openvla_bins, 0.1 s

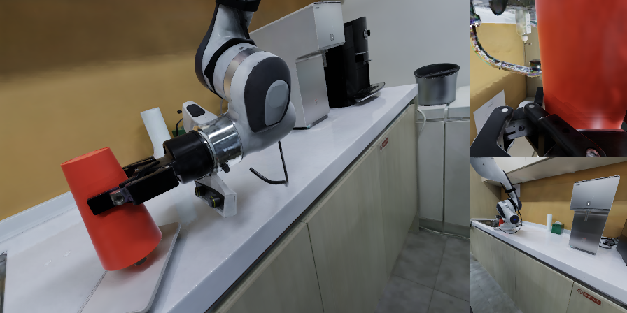R -189 56 321, -83 39 -41, 48 11 -87, 71. Camera 241, -25 -92 -30

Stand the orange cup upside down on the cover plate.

128 129 128 128 128 129 93
